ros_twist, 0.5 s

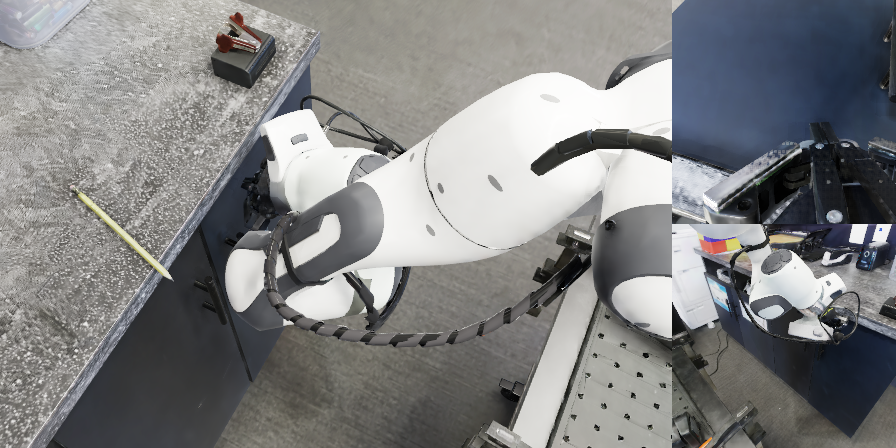R 771 -36 -76, 62 -19 -76, -9 95 -31, 0. Camera 405 378 798, 24 -42 -88, -87 -49 0

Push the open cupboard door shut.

twist: {linear: {x: 0.020, y: 0.002, z: 0.000}, angular: {x: 0.01, y: 0.00, z: -0.01}}
gripper: {position: 0.000}
